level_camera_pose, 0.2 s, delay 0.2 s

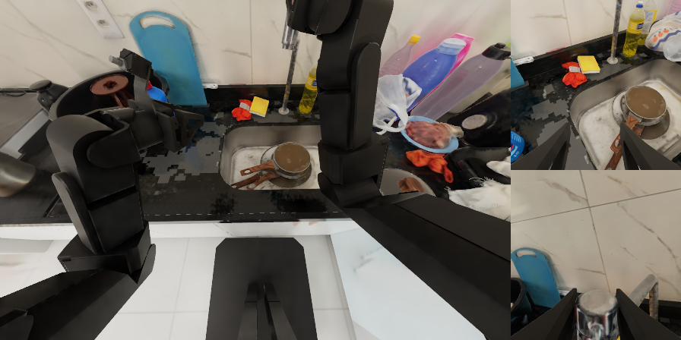R 85 82 444, -32 7 94, 93 23 30, 34. L -144 217 263, 44 40 80, 87 1 -49, 45. Base. Camera 477, -1 87 50, 100 1 0
R521521361468507594593523530034 L464554316544540580587501451045 B500500500

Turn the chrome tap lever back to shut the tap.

R524521361493513599599513506022 L464554316544541580587501451045
